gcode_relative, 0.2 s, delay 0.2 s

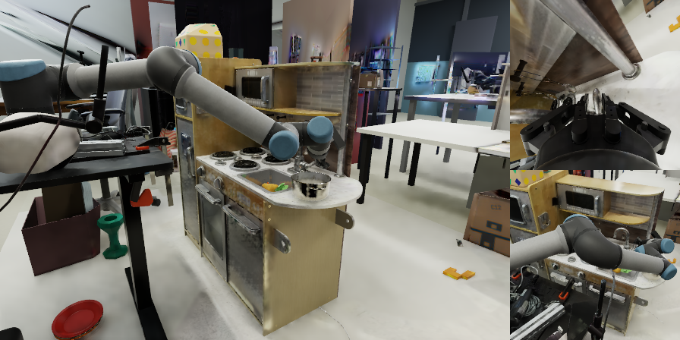R 895 -264 137, 54 64 -55, 11 -69 -71, 28. Camera 150 -1117 437, 46 84 -30, 87 -48 0

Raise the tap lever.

G91 G1 X2.1 Y2.7 Z-1.6 A0.0 B0.0 C0.0 S28.0
